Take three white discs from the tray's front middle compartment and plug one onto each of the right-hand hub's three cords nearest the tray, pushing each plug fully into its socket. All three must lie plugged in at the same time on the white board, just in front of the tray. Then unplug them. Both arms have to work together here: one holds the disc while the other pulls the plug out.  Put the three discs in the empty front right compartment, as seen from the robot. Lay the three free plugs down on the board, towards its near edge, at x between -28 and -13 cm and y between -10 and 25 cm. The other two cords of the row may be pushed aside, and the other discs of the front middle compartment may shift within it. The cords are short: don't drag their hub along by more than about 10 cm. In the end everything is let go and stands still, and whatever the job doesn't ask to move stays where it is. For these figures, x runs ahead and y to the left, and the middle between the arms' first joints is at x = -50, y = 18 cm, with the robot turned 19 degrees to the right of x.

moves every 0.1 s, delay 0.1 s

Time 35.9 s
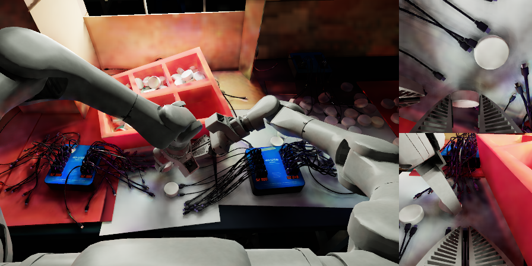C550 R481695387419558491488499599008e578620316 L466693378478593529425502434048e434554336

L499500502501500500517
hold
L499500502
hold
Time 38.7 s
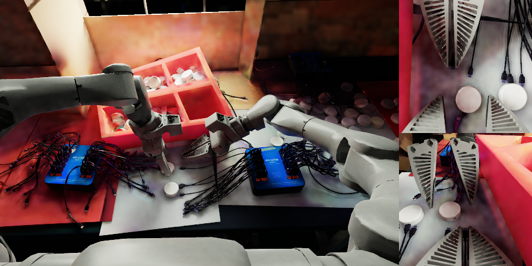C550 R481695387419558491488499599008e579619316 L466691379515599508522505403071e399570329

L499505494499481499500
L498506494499481499500e495521496
L497509491498481499500e498511498
L498503500499484500500
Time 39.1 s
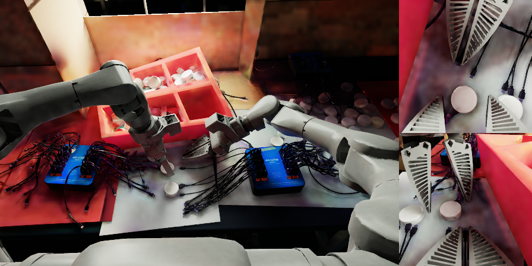C550 R481695387419558491488499599008e579619316 L466692376514598511548503412071e396579327

L499501504500488500500
L501503499500490499500
L501504499500490499500e501494501
L501504501500491500500e503487503
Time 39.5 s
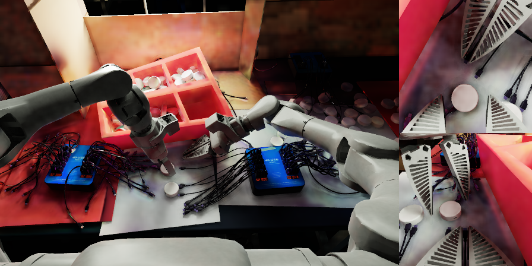C550 R481695387419558491488499599008e579619316 L465694375512598513562503422071e396582327

L501498509501491500500
L503501507501495499500
L503507502
L503507500e503489503
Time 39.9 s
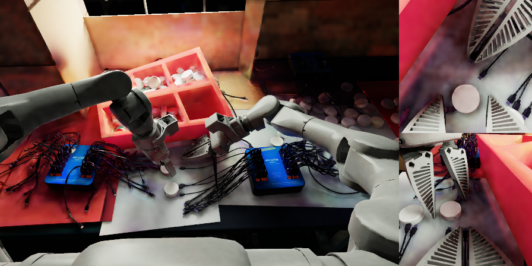C550 R481695387419558491488499599008e579619317 L465695377510598515569504428071e397579328

L503504499e504485504
L505494507501500498492
Re502496502 L505496504501500498492
Re502496502 L503498502500499499484
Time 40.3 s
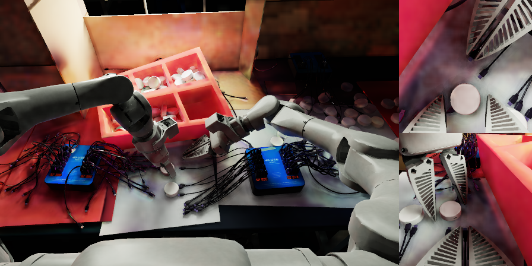C550 R481695386419558491488500599008e579619317 L465698376511598514569503428066e398576329

R501497503 L503498501500499500484
L503498501500500500484
R500502498 L502499501500500499484
R500501499 L500500501500500499484
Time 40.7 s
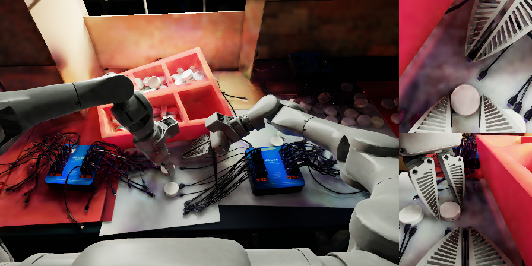C550 R481695387419558491488499599008e579618317 L465697376511598514569503428048e398576329

L500500501500500500492
L501500500500500500492
L501499500500500500492
hold
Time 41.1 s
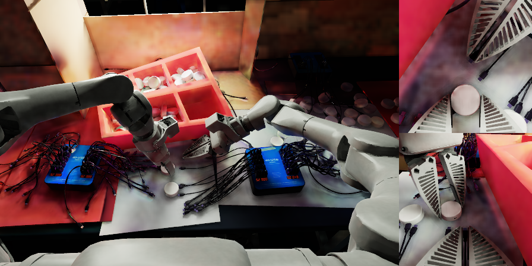C550 R482695387419558491488499599008e579618317 L465697377511598515569503428047e398576329

hold
hold
L501495502500503500490
L501489504500505500490
L502491509500512500490
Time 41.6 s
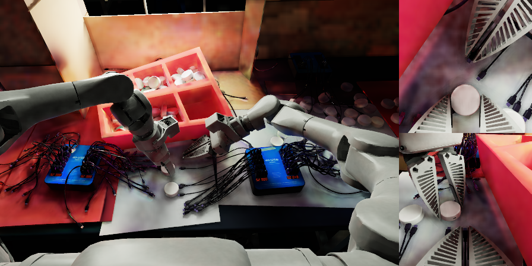C550 R482695387419558491488499599008e579618317 L465696377511598514567503426047e398575329

L503495512501518500490e512479507
R498500499 L504497508500518500490e514475507
R497500499 L506492514501516499490
R497501499 L507494512501513499490
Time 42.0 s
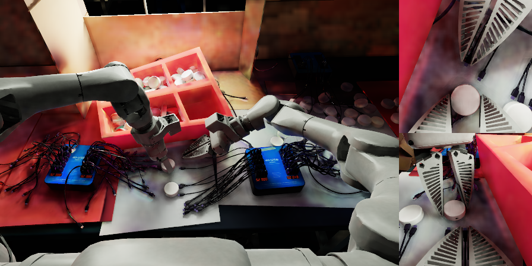C550 R481695387419558491488499599008e579618317 L466695380514598511549503413047e402569331

L503497506501507500490
R499501499 L502498505500506500490
R499501500 L501499505500508500490e509490503
L503498506501508500490
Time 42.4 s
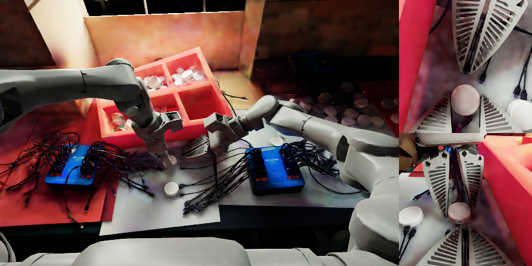C550 R480695387419558491488499599008e579618317 L467695382515598509538502407047e405566332

R499501499 L504496509501508500490
R499501500 L502498507500508500490
L501499504500505500490
L501499502
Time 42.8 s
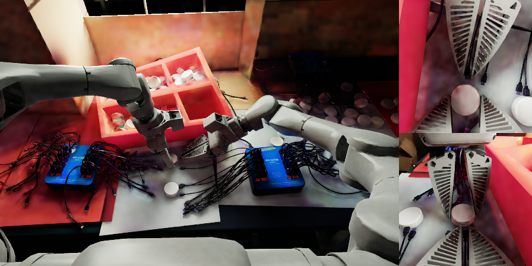C550 R480695387419558491488499599008e579618317 L468694385517598507528503404047e408563333

hold
hold
hold
hold
hold
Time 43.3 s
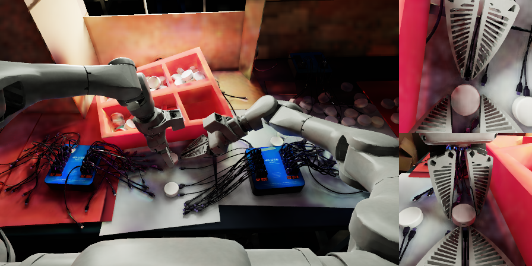C550 R480695387419558491488499599008e579618317 L468694385517598507527503404047e408563333

hold
R498500498
R496500497
R494500497
R493500498
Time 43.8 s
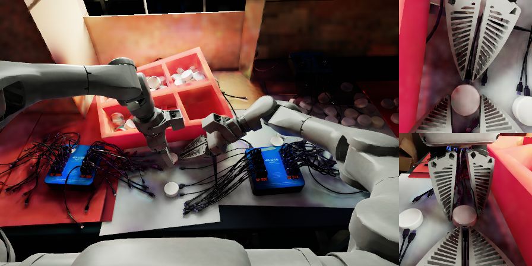C550 R479695386419558491488499599008e579618317 L468694385517598507527503404047e408563333

R493500498
R492500498
R494500498
R494499498 L502499499
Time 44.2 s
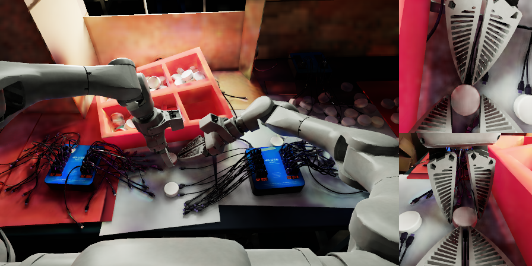C550 R477695386419558491489499599008e578618317 L467694385516598508527503404047e408563333

R495500498
R495500499
R496499499 L502499500
R499499499 L503499500
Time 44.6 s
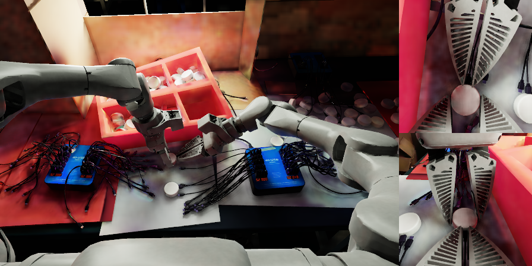C550 R476695386419558491489500599008e578618318 L466694385516598507527503404047e408563333

R502499499 L504499500
R502499499 L504499500
R501499499 L503499499
L502499499
hold
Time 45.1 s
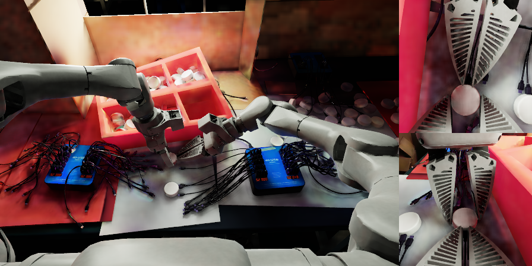C550 R476695386419558491489500599008e578618318 L467694385516598508527503404047e408563333

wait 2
R500499499500500500514
R500500499500500500508
R500500499500500501505
L498501501
L498501501
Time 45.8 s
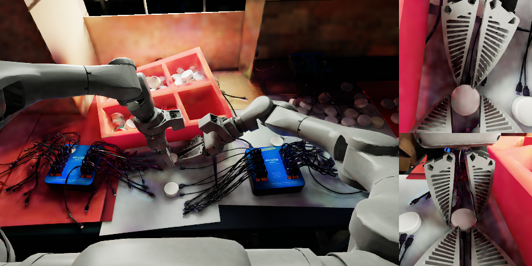C550 R476695386419558491489499599016e578618317 L468694385517598507527503404047e408562333

L498501501
R503497499 L498501501
R507494500 L498501501
R509492501 L498503500
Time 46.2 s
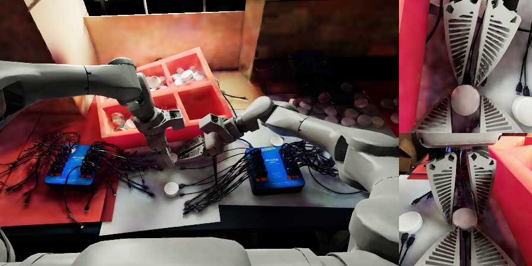C550 R477695386419558491489500599015e579618317 L468694385517598507527503404047e408563333

R509490502 L498506500
R506492503 L499507500
R503495504 L499508501
R501497503 L498505501501500500514
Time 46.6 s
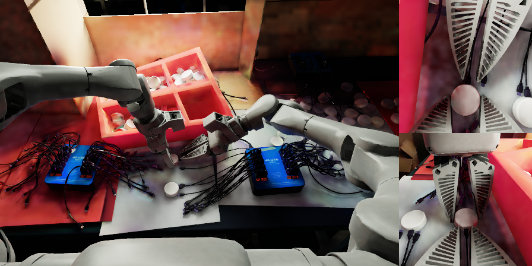C550 R480693385419558491488500599015e581617317 L468695385517598507527502404047e408563333

R500497503 L497503501501500501508
R500497503 L498502500500500501505
R500497503 L498502499
R501499502 L497502499
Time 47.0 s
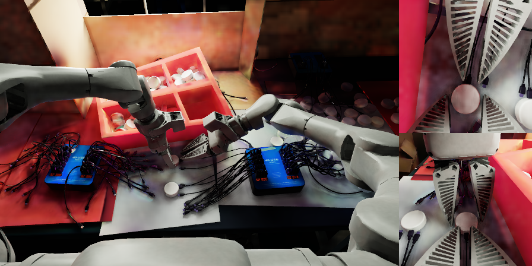C550 R480692385419558491488500599015e581617317 L468696386517598508527503404054e408564333

L497502499
L497502499
L498501499
L498488500
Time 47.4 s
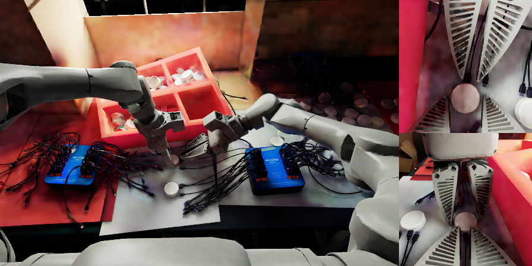C550 R480692386419558491489500599015e581617317 L468696385517598508527503404054e408563333

L497475500
L499466499500496499511
L500463498499491498511
L498464499499486497507
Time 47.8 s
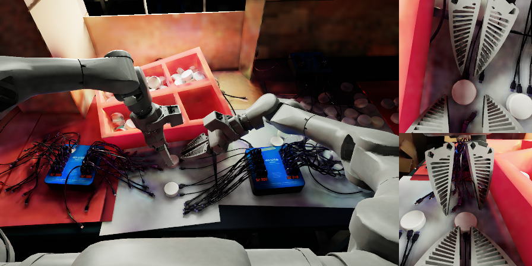C550 R480692386419558491489500599015e581617317 L467687384517598507531502405060e406559332

L497464499498483497500
L495465498498482498500
L495466499498482498500
L494471503498482498500
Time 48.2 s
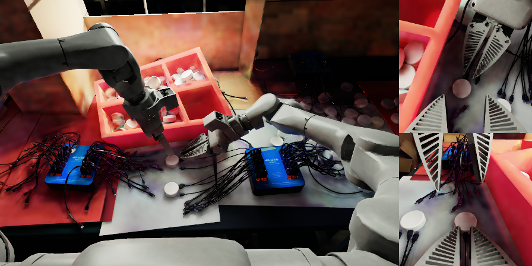C550 R480692386419558491489500599015e581617317 L467672383519598509553497415064e400555328

L494474507498481498500e497482494
L495478513498481497494e503478496
L497476525501481497494
L499481528500482497500
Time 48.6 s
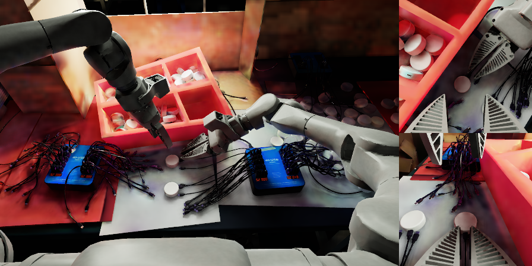C550 R480692386419558491489500599015e581617317 L464664384520598509573491432060e399550326

L498487528499482497500
L498493531499481497500
L498496535499481498500e520493507
L499498537499481498500e525496510
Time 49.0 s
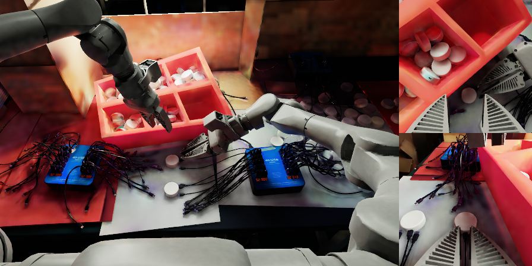C550 R480692386419558491489500599015e581617317 L463661394521597512588487455058e403548328

L501496541500482497500
R503499492500502500507 L500500537499482497500
R507499484500505500507 L500506532498481497500
R509504481499505499500 L501511528499487498500
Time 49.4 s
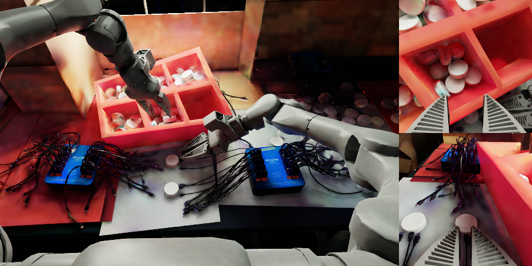C550 R480691385418557493491498600019e584616315 L462660408521597515596482480058e413549332

R508508482499504499500 L501514523499494500500
R505508485499504499500 L504513516499497500500
R502509489 L506512509
R500508494 L505511506
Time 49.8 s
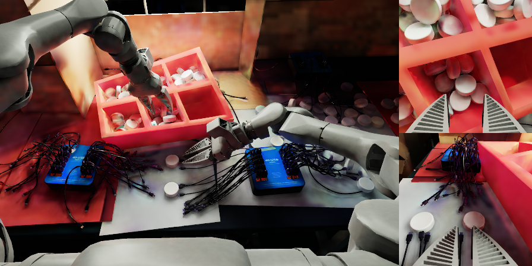C550 R482691380418558498496498600021e592615309 L462665416520597516598481490058e422554336

R498507496 L505509505
R498507496 L505507504
R499508496 L505506503
R499508497 L505505502
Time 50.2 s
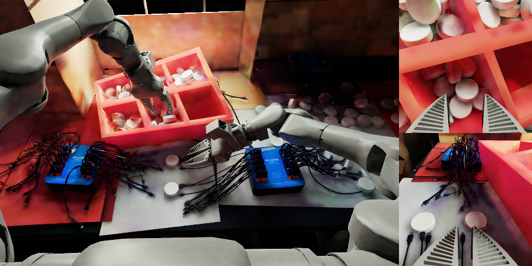C550 R481692379418558498496498600021e592615309 L462669418520597516598481490058e427558337

R499507497 L504504502
R499507496 L503503502
R499507496 L503504502
R499507496 L503504502
